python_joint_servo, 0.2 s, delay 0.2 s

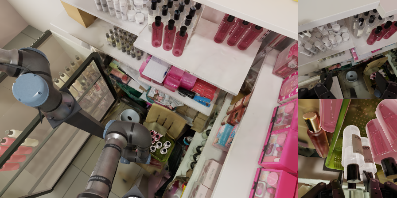R joints 132 37 71 -195 -134 -87, 269 -131 -764, 45 -54 -72, 76 64 -1, 44. L joints 72 -126 113 -102 -82 -17, 371 365 302, 46 0 -89, 1 -100 1, 88. Camera 189 -182 645, 23 28 -93, 77 -64 0
right.servo_j([2.306, 0.637, 1.231, -3.396, -2.343, -1.522])
right.gripper.move(0.044)
left.servo_j([1.257, -2.205, 1.965, -1.781, -1.429, -0.300])
left.gripper.move(0.088)

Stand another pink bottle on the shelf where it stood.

right.servo_j([2.355, 0.547, 1.354, -3.383, -2.339, -1.453])
